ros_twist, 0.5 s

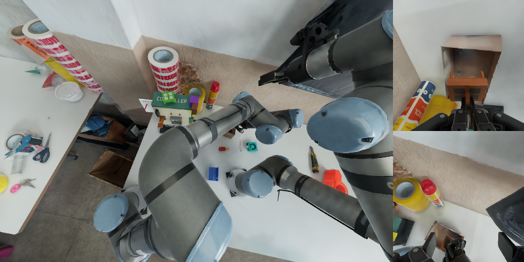R 374 -363 425, 49 0 -87, 1 -100 1, 87. L 342 -308 143, 40 40 -83, -88 42 -23, 7. Camera 69 6 762, 37 -13 -92, -15 -99 7

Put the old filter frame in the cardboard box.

right_twist: {linear: {x: 0.000, y: 0.000, z: 0.000}, angular: {x: 0.00, y: 0.00, z: 0.00}}
right_gripper: {position: 0.087}
left_twist: {linear: {x: 0.000, y: 0.002, z: -0.047}, angular: {x: 0.00, y: 0.00, z: 0.00}}
left_gripper: {position: 0.000}
